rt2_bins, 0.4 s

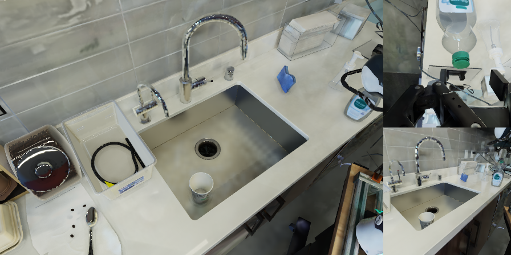R 193 -386 436, -12 -63 -77, 97 -24 4, 59. Camera 412 491 931, 32 -54 -78, -86 -51 0

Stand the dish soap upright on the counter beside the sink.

0 127 128 128 128 129 127 86
